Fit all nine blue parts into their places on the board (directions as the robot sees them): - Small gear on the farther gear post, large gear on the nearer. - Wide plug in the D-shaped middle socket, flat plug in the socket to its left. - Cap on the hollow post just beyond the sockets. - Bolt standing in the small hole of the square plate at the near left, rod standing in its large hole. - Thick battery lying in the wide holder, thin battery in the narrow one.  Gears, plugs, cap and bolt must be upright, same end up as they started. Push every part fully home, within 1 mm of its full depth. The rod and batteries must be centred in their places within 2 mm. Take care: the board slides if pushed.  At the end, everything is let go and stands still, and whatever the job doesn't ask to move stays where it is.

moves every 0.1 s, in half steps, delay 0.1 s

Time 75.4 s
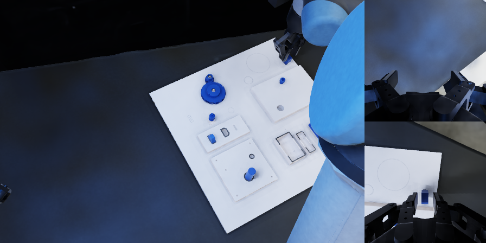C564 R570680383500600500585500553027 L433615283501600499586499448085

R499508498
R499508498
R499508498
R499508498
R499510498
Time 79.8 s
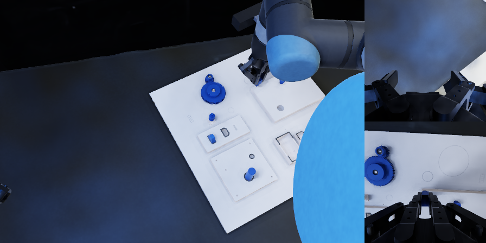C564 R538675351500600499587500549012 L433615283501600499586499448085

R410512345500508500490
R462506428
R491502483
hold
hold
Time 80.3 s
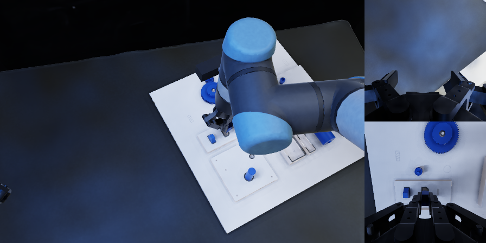C564 R527676332500600500589500545012 L433615283501600499586499448085

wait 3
R499504498
R499504498
R499506498
R501506498
R501508498
R500508500
R500508500
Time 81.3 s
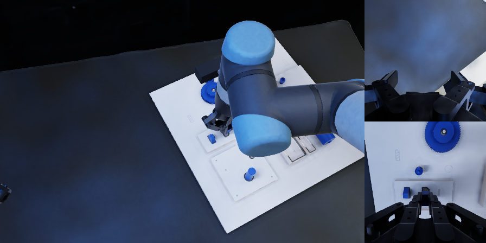C564 R527678332500600500589500546012 L433615283501600499586499448085

R500508500
R501506498
R500506500
R500506500
R500506500
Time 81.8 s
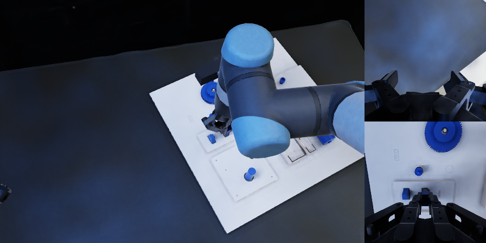C564 R527679332500600499589500546012 L433615283501600499586499448085

hold
hold
R500502500
R500504500
R500506500
R500506500
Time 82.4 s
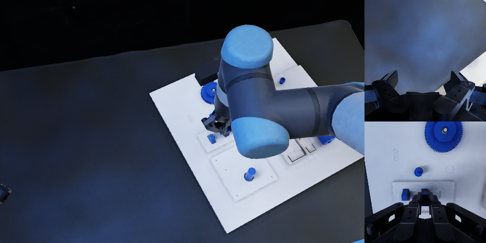C564 R527680332500600500589500546012 L433615283501600499586499448085

R500504500
R501504498
R501504498
R500506500
R500504500
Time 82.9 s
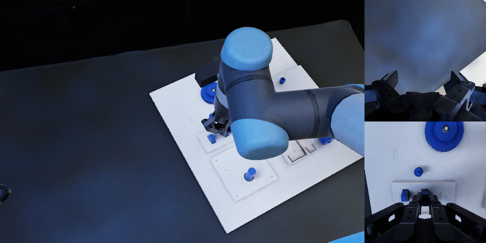C564 R527681332500600499589500546012 L433615283501600499586499448085

R500504500
R500504500
hold
R500504500
hold
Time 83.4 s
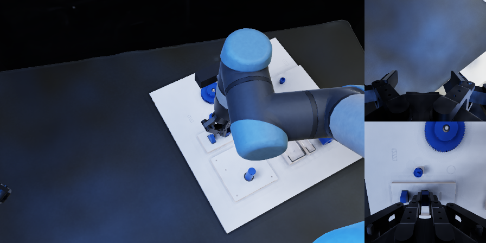C564 R527682332500600499589500546012 L433615283501600499586499448085

hold
hold
hold
R500500500500500500515
R500500500500500500515
R500500500500500500515
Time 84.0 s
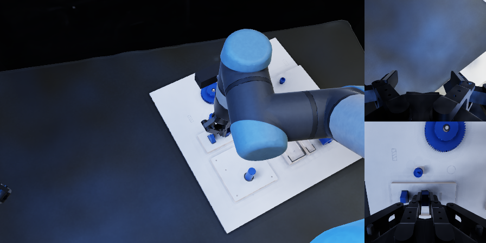C564 R527682332500600499589500546020 L433615283501600499586499448085

R500500500500500500507
hold
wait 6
R500488500
R500476500
R500466500
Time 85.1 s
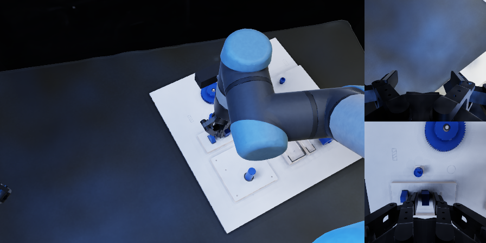C564 R527681331500600499589500546026 L433615283501600499586499448085

R499464502
R499476502
R501486504
R501496504
R499496504
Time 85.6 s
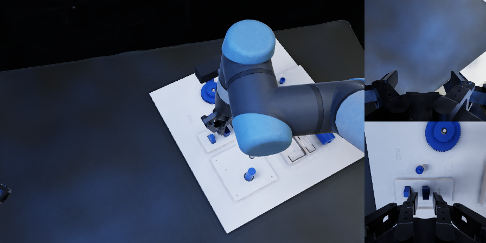C564 R527676331500600499589500546026 L433615283501600499586499448085

R499496502
R499496502
R501496502
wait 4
R537496549
R633494647
R736496721
R684502657
R637506592
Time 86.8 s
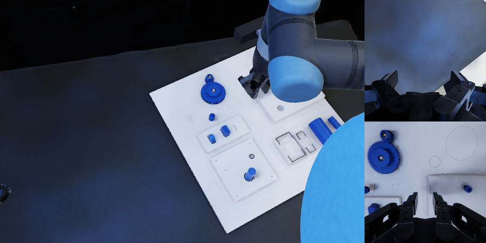C564 R558675361500600500589500545026 L433615283501600499586499448085

R551506530
R542504526
R501506498
R501504498
R501504498
R499504498
R501504498
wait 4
R498506499
R498508499
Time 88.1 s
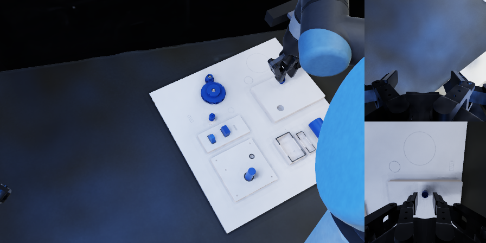C564 R564676365500600499589500546026 L433615283501600499586499448085

R500510500
R500508500
R500508500
R500508500
R500508500
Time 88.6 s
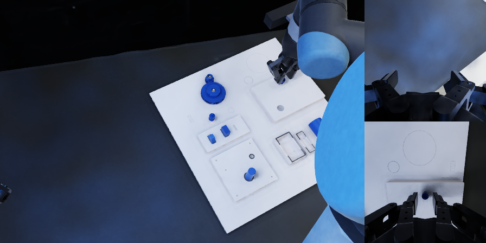C564 R564678365500600499589500546026 L433615283501600499586499448085

R500506500
R500506500
R500506500
R500506500
R500506500
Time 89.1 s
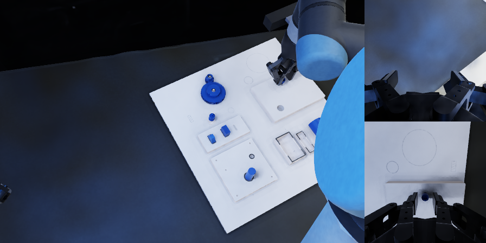C564 R564679365500600499589500546026 L433615283501600499586499448085

R500506500
R500506500
R500506500
R500506500
R500506500
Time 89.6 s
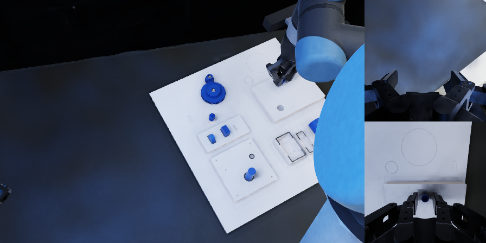C564 R564680365500600499589500546026 L433615283501600499586499448085

hold
hold
hold
hold
R500500500500500500474
R500500500500500500474
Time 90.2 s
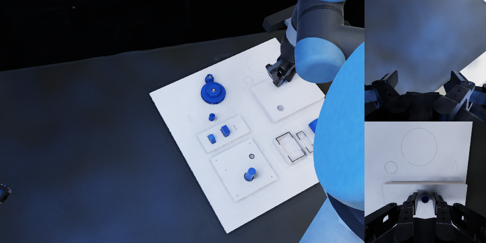C564 R564681365500600499589500546025 L433615283501600499586499448085

R500500500500500500475
R500500500500500500488
R500500500500500500489
R500500500500500500489
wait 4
R500494500
R500490500
R499482502
R499478502
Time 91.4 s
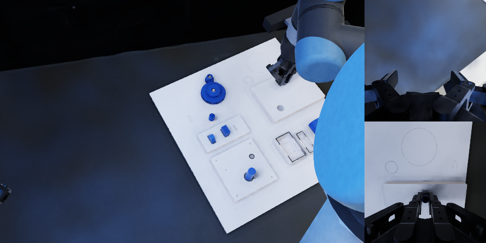C564 R564680365500600499589500546012 L433615283501600499586499448085

R499474502
R499472502
R499478502
R499486502
R499492502
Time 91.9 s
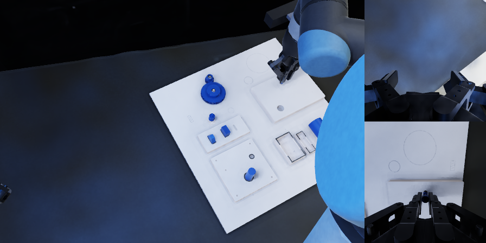C564 R564676365500600499589501545012 L433615283501600499586499448085

R499492502
R499494502
hold
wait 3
R487496481
R455490428
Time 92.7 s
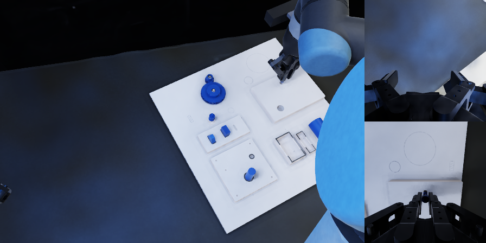C564 R563675363500600499589500545012 L433615283501600499586499448085

R417486360
R397488303
R400500285
R420510302
R450514361
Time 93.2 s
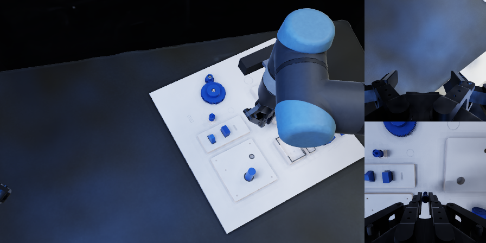C564 R544674324500600499589500546012 L433615283501600499586499448085

R478508435
R495504484
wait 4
R499502498
hold
R499502498
R501504498
R501506498
R500506500
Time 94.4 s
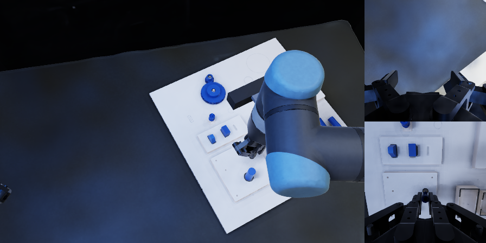C564 R541676316500600500589500546012 L433615283501600499586499448085

R500504500
R500504500
R500504500
R500506500
R501506498
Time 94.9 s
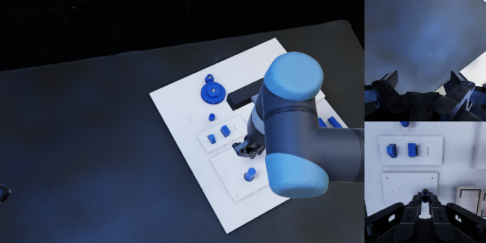C564 R541677316500600500589500546012 L433615283501600499586499448085

R501506498
R500504500
R500504500
R500504500
R500504500
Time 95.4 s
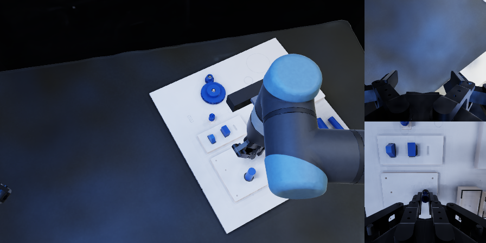C564 R541677316500600500589500546012 L433615283501600499586499448085

hold
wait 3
R500502500
R500504500
hold
hold
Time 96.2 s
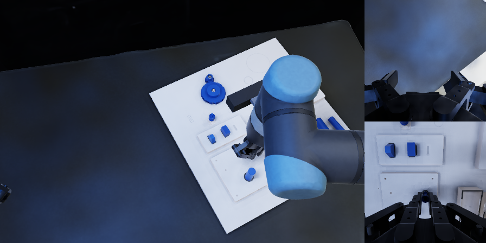C564 R541678316500600499589500546012 L433615283501600499586499448085

R500502500
hold
hold
R500502500
hold
hold
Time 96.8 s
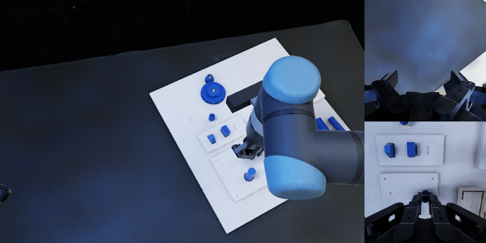C564 R541679316500600499589500546012 L433615283501600499586499448085

R500504500
R500506500
R500506500
R500504500
R500504500
R500506500
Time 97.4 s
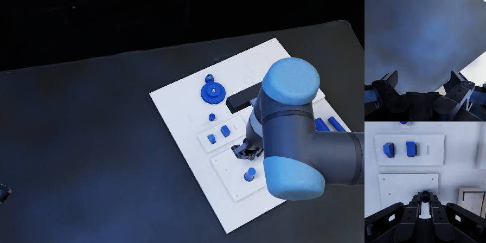C564 R541680316500600499589500546012 L433615283501600499586499448085

R500506500
R500506500
R500504500
R500504500
hold
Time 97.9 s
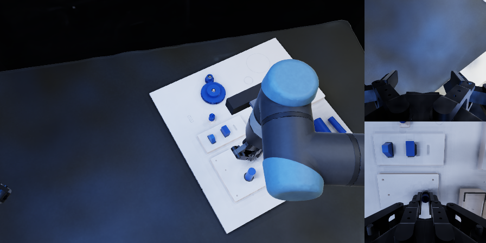C564 R541681316500600499589500546012 L433615283501600499586499448085

hold
hold
hold
R500500500500500500519
R500500500500500500519
R500500500500500500519
